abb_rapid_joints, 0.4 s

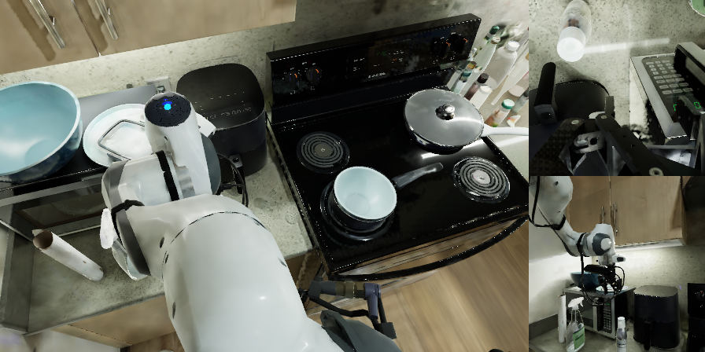R joints -3 3 1 -121 5 140 11, 622 -7 312, 28 5 -96, 24 97 11, 60. Camera 146 -1 1007, 48 -23 -84, -43 -90 0
MoveAbsJ [-3.0,2.9,1.5,-121.2,4.9,140.3,10.6], vmax, fine, tool0;
g_MoveTo 59.8;

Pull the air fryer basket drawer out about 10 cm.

MoveAbsJ [-7.3,6.7,-0.4,-121.2,13.7,145.8,-4.3], vmax, fine, tool0;
